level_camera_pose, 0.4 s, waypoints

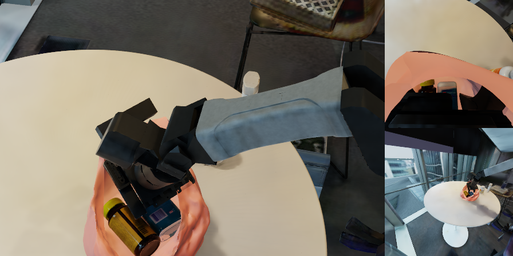R -63 771 532, -28 83 49, 81 -7 58, 60. Camera 818, 0 74 67, 100 0 0
R484693383472583549581493558060

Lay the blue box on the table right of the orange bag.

R484696383471583548581494558063
